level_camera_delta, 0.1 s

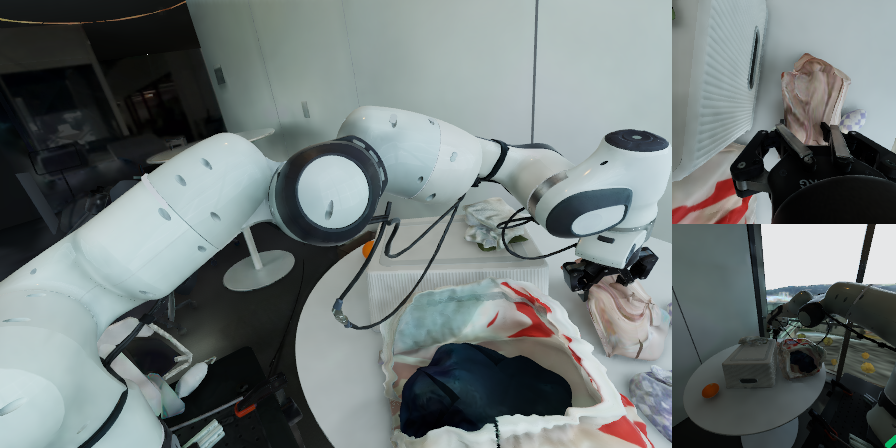R 439 483 544, 14 96 25, 99 -12 -11, 62. Camera 556, -8 40 92, 98 20 0

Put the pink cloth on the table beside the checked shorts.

R510517498502500497460
